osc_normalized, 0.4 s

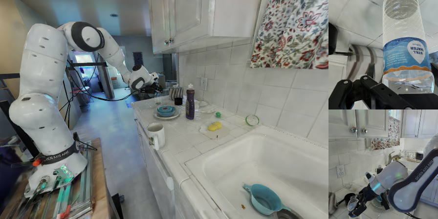R 697 318 126, 63 36 -69, -50 86 -1, 80. Camera 217 -603 376, 46 80 -38, 85 -52 -7

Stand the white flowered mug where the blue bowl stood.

[-0.204, -0.208, 0.281, -0.096, 0.191, -0.112, -0.82]
